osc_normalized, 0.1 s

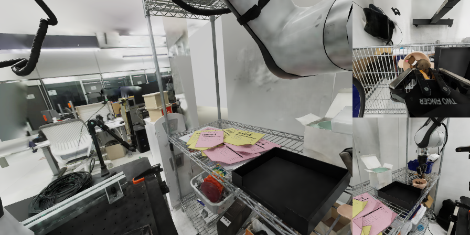R 642 -250 106, -1 -1 -100, -5 100 -1, 29. Camera 308 -266 342, 32 92 -23, 92 -36 -16

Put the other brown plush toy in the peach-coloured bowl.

[0.000, 0.004, -0.049, 0.000, 0.000, 0.000, 1.00]
